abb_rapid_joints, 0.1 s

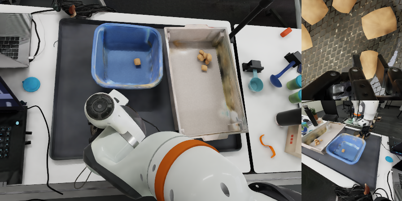R joints 1 14 28 -142 -21 156 38, 408 244 28, 0 -1 -100, -11 99 -1, 22. Camera 299 200 855, 23 -16 -96, -3 -99 16
MoveAbsJ [0.6,14.3,27.5,-142.4,-20.8,155.6,38.4], vmax, fine, tool0;
g_MoveTo 22.0;

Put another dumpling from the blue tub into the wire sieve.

MoveAbsJ [0.7,14.6,27.2,-142.7,-21.2,156.3,38.6], vmax, fine, tool0;
g_MoveTo 21.1;
